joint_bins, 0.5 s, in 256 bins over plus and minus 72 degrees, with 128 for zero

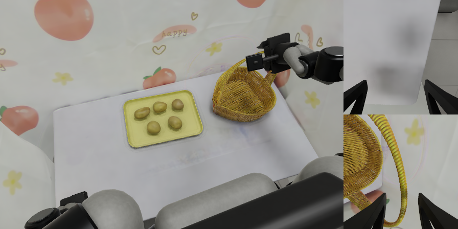R joints -84 97 -92 -119 -1 10 -19, 404 -363 286, 71 1 -71, 71 2 71, 40. L joints -53 105 -100 -136 -16 23 -35, 152 314 68, 0 0 -100, -100 0 0, 70. Camera 23 76 822, 44 -16 -88, -33 -94 0

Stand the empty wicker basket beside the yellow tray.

128 128 128 128 128 128 127 0 128 128 128 128 128 128 128 197
